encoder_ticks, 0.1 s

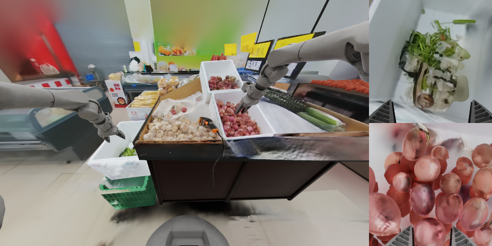R joints 76 -34 -147 -56 117 -53 12, 731 -385 132, 47 0 -88, 19 -98 11, 43. L joints -68 61 145 -73 -138 38 24, 625 520 -38, 38 14 -91, 35 -94 0, 90. Base. Camera 46 24 474, 84 0 -54, 0 -100 0
2914,1661,375,1415,3381,1444,2179,43,1276,2737,3698,1222,481,2481,2324,90,0,0,2048

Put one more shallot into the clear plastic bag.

2914,1661,376,1414,3384,1444,2178,35,1276,2737,3698,1222,481,2481,2324,93,0,0,2048
